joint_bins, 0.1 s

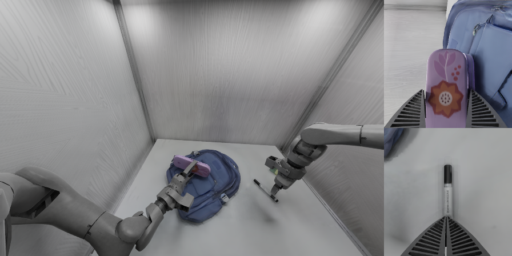R joints 70 -82 -148 -111 85 -64 -1, 341 -426 46, -3 -2 -100, 47 -88 0, 0. L joints -8 56 135 -136 21 64 44, 432 15 141, 83 -53 -18, -12 15 -98, 83. Base. Camera 46 26 675, 83 0 -55, -1 -100 0

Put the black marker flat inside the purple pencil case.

127 128 128 128 128 128 128 85 128 128 128 128 128 128 128 164 128 128 128
